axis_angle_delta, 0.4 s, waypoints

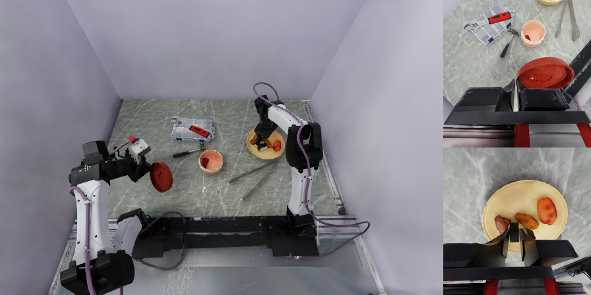R 430 -232 44, 22 -26 -94, -71 -70 3, 23. L 197 260 189, 54 -61 -58, -74 -67 1, 4. Camera -122 8 857, 52 -3 -85, -2 -100 2

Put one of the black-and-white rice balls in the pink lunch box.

right position: -0.6 1.6 6.8; rotation: 0.02 -0.03 1.00 13.4; gripper: 1.7
left gripper: 0.0
